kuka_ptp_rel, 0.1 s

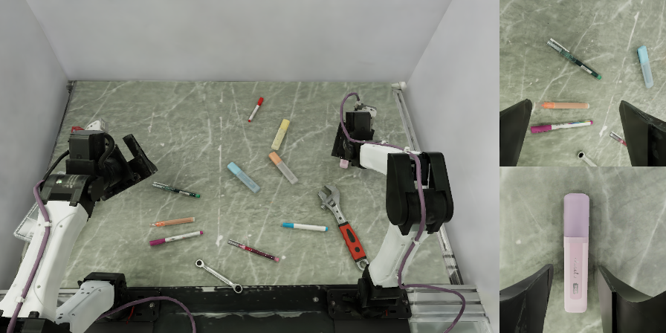R joints 3 106 58 1 14 14, 439 -317 28, 67 -21 -72, -29 -96 1, 45. L joints -3 56 52 -43 5 -32, 264 257 184, 68 -13 -72, 28 -86 42, 89. Camera -180 15 950, 52 -3 -85, -2 -100 3

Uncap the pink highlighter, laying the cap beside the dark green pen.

R: PTP_REL {A1 0.03, A2 0.05, A3 0.07, A4 -0.07, A5 0.02, A6 0.02}
R: GRIP(44.0)
